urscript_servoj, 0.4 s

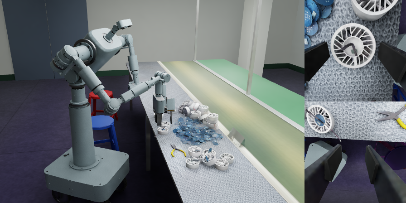R joints -2 86 -145 85 -143 107 26, 481 -139 135, 0 0 -100, 52 -85 0, 43. L joints -148 -97 138 -99 -7 97 12, 455 85 33, 13 -22 -97, -88 -47 -2, 88. Camera 999 -1675 866, -32 88 -34, 94 34 0
servoj([-0.0334, 1.5090, -2.5263, 1.4819, -2.5030, 1.8593, 0.4480]) # right
rq_move(130) # right
servoj([-2.5851, -1.6907, 2.4047, -1.7235, -0.1233, 1.6941, 0.2045]) # left
rq_move(0) # left

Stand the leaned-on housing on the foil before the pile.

servoj([-2.6076, -1.7006, 2.4021, -1.7732, -0.1331, 1.7480, 0.1946]) # left
